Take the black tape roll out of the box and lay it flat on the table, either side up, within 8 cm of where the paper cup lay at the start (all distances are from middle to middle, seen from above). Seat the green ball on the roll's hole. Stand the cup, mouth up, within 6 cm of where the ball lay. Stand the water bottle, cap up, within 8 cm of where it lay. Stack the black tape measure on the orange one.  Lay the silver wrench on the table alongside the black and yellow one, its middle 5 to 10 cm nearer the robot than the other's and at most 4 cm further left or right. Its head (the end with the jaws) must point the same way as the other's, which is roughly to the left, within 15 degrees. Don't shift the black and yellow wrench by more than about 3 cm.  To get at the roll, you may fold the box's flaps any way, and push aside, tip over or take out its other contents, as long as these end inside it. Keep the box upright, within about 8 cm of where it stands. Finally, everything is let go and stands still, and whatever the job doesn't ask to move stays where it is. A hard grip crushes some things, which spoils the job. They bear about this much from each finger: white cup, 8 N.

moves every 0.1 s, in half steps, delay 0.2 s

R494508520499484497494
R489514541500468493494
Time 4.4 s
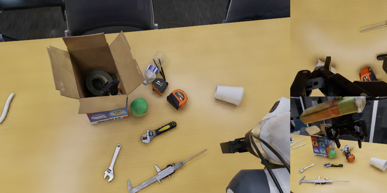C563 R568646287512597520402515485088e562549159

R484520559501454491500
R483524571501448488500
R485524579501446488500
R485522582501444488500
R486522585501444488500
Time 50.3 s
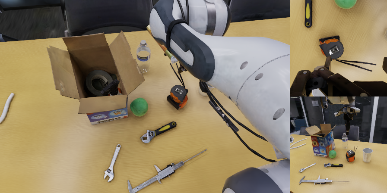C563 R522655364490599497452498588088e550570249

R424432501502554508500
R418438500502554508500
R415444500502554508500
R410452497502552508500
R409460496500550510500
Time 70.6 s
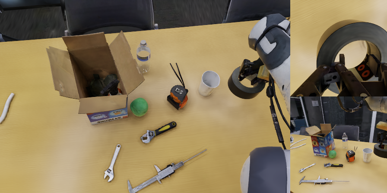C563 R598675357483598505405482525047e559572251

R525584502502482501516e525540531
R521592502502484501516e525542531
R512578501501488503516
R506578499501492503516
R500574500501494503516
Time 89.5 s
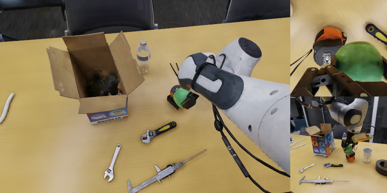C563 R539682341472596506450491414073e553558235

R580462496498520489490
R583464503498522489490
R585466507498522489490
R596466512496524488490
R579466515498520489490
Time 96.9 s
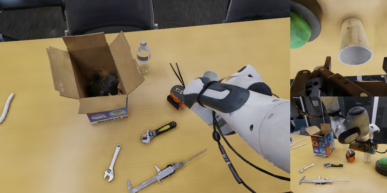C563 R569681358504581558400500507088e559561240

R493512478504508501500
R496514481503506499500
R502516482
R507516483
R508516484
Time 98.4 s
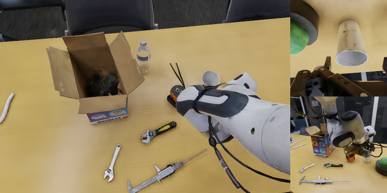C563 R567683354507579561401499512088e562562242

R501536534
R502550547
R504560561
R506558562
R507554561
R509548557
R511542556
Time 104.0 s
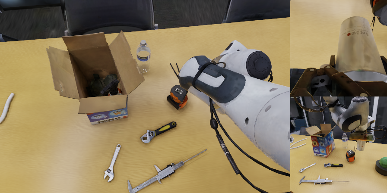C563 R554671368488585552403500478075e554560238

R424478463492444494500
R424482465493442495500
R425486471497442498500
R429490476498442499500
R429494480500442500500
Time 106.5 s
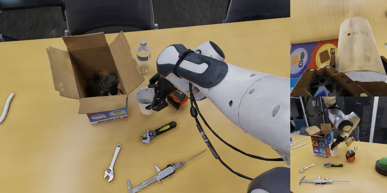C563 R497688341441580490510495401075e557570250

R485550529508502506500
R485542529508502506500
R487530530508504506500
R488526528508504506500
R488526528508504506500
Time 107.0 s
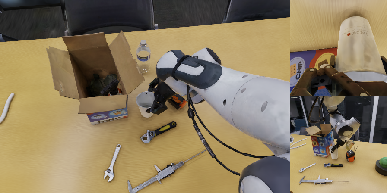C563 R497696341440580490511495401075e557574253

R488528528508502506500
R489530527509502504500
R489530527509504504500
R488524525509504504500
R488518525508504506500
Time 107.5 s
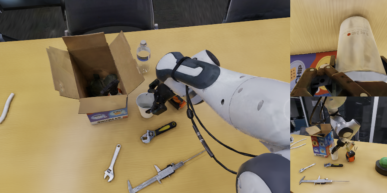C563 R497699342440580490511495401075e557576255

R488514525508502506500
R489512527508502506500
R490512525508502506500
R489512524508504506500
R491512520507504505500
R494510513
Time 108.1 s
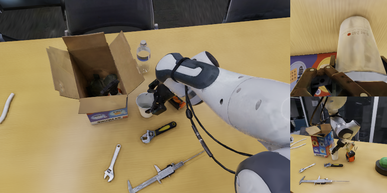C563 R496700343439579492510497401075e557577256

R497506508
hold
hold
hold
hold
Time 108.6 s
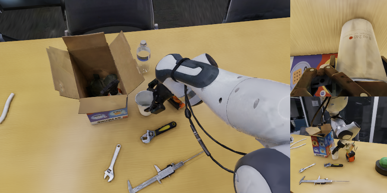C563 R496702345438578494509499400075e558579257

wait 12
R501498491498500499513
R500498486498500499513
R522470489498500499510
R546440490
R567412483502496497500
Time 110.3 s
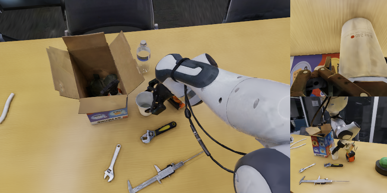C563 R496701345438578494509499400088e558577256

R582394469501492496500
R561416432505482489500
R536448401510474482500
R513478385511470481500
R500496376513468477500
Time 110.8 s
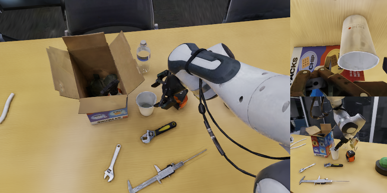C563 R505688345439579496511504401088e560570250

R497504380517468475500
R498504390517470475500
R498502390519470476500
R501500389520470475500
R503498396520470477500
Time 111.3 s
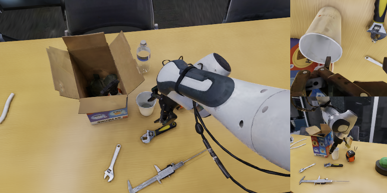C563 R502688327448585493529509405088e558560239

R504496394520470477500
R503494393520470477500
R503494400520470477500
R499494398520470477500
R498494397521468476500
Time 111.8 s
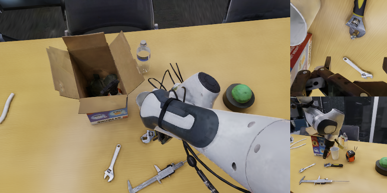C563 R500689308461592495548516414088e554553227

R498494407520470477500
R491494407520468477500
R485494408521468476500
R486492425519474479500
R475492427519472479500
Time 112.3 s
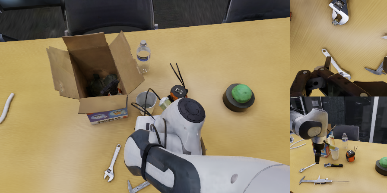C563 R496690291473596499567518428088e551548216

R464492429520470477500
R471492446515478481500
R456494451516476480500
R444494457517472478500
R453494470515478481500
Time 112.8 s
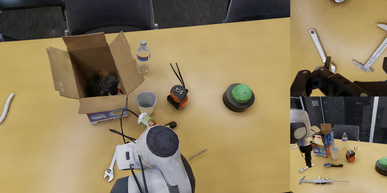C563 R490691279485599504582515444088e549547210

R437496479514478483500
R427498489512478482500
R425500497510478482500
R423504506505482482500
R432506514503486485500
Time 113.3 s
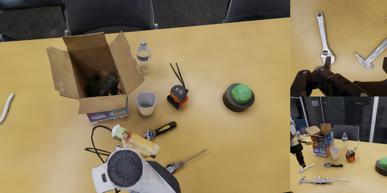C563 R479690273495599513592510462088e547547210

R442506518502490487500
R450508519501494488500
R459506518502496489500
R467506516502496489500
R473504515502498489500
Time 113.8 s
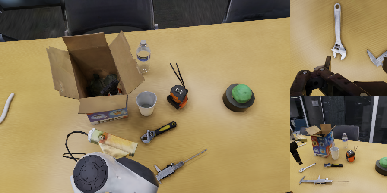C563 R469690274500599514595505471088e543549215

R475504515504498491500
R474504516504498491500
R475504515504498491500
R483502515503500492500
R490502515502502494500
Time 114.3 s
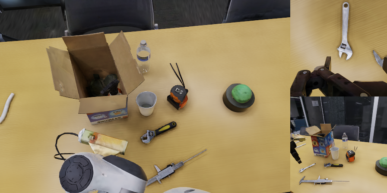C563 R465691274502599515597502475088e541551218

R494502515502504494500
R497502515503504495500
R498502513503504495500
R498502513503504495500
R496500509
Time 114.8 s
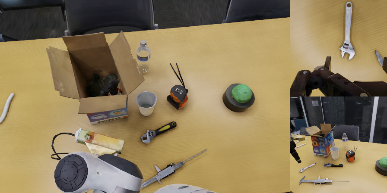C563 R464691275503599515597501475088e540552219

R495500507
R498500503
hold
hold
hold
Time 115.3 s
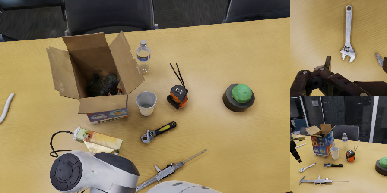C563 R464691276505599516596500474088e539552220

hold
R502528508500498500460
R503556517500500500460
R500562517499500502460
R493576522498500503465
R487578523498500506476
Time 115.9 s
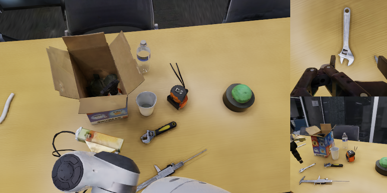C563 R465694277507598517596498474069e538554222

R484572523498500506485
R483566518498500506495
R483554515498500506500
R482542512500500507500
R483534508500498507500
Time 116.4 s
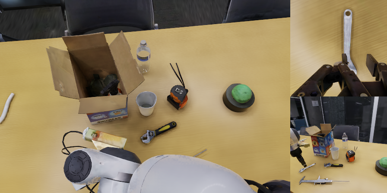C563 R466707281508598516596497473039e534560231

R484524506500498507500
R485520504500498507500
R486518503500500507500
R488518504500500507500
R487520501500500507500
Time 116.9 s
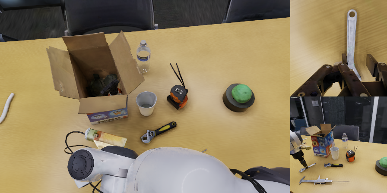C563 R466713283508598516596497474039e531564235

R487518501500500507500
R487512501500500507500
R487508498500498507500
R487502498500498507500
R487500498500498507500
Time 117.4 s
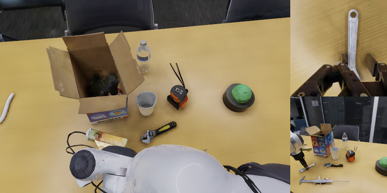C563 R466716283508598516596497473039e530566236

R488500499
R488500499
R492502497
R497502498
hold
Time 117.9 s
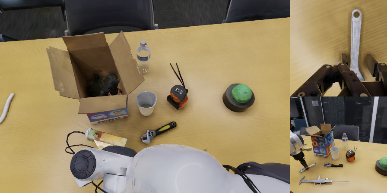C563 R464716284505599516596499474039e530566237

hold
R502500497
R502498497
R504498498
R504498498
R504498498
R504498498
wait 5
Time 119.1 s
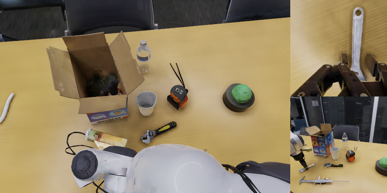C563 R464716283504599516597500474039e529566237

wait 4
R500498500501500498460
R500498500500500500460
R500500500498500499464
R501500498498500499474
R501500498498500499484
R501500498498500499485
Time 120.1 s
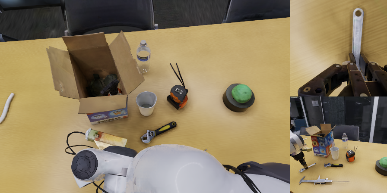C563 R464716283504599516597500474015e530566237

R501500498498500499485
R501500498498500499485
hold
hold
hold
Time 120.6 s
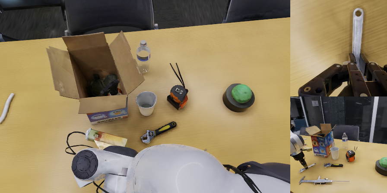C563 R464716283504599516597500474015e530566237

hold
R503472492501504498490
R506442485501506498490
R536436483501514498490
R565436483503522499490
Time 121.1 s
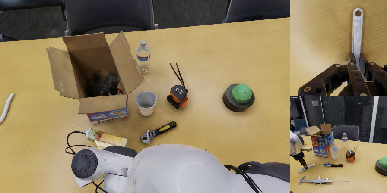C563 R464714282505599515596499473015e531564235

R581450488503526499490
R596466488502530501490
R597478489502536501490
R599484490503538502490
R567488495504530505490
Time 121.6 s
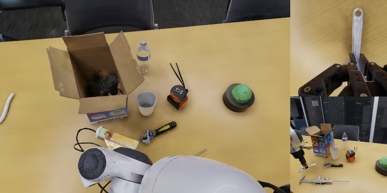C563 R478707280509599513591497460015e537557229

R561488503505532506490
R565486511505536506490
R564486517505536506490
R568486532505540506490
R567486543505544506490
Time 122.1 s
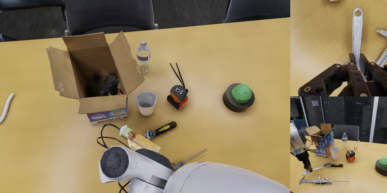C563 R492707279512599510583495445015e542554225

R551488542507540507490
R548490554508540506490
R544490564508542503490
R534490564508538503490
R531500572508538503490
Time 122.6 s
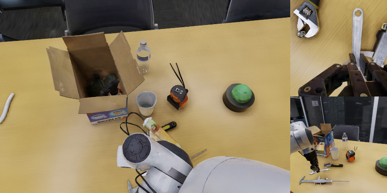C563 R507706286514599507566496425015e546553225

R526510571506536502490
R524520567504534501490
R511536551503526499490
R500544539503518499490
R492544529503512499490
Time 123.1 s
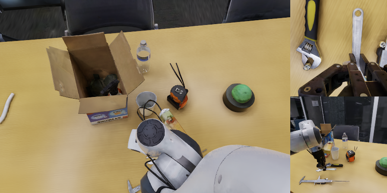C563 R514706294515599507551499414015e547554228

R486540527503508499490
R485534529506506499490
R486526531507504500490
R486524531509502501490
R485526529509502501490
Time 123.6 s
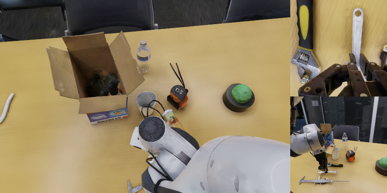C563 R515712294516599504547496412015e546557232

R485528529509502501490
R485526529507502500490
R485520529507502500490
R485516529507502500490
R485512529509502501490
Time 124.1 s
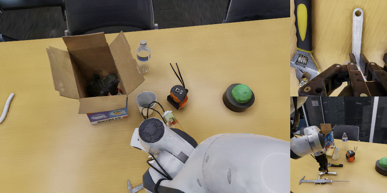C563 R515715294516599504547496412015e545558234

R486510527509502501490
R486510527509502501490
R488510521506502502490
R492508516
R496506509
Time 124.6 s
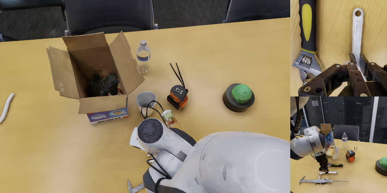C563 R514715297516599507546499411015e544559235

R499502504
hold
hold
R501500496
R501500496
